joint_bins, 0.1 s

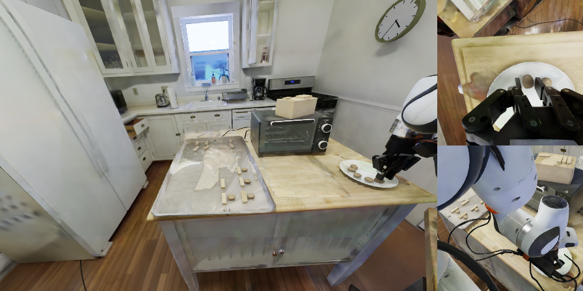R joints -40 -3 -8 -167 -7 162 -2, 226 -242 43, -2 1 -100, 64 77 0, 29. Camera 298 483 428, 71 -53 -47, -63 -78 -7

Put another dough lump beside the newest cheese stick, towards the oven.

128 131 128 128 128 130 128 86
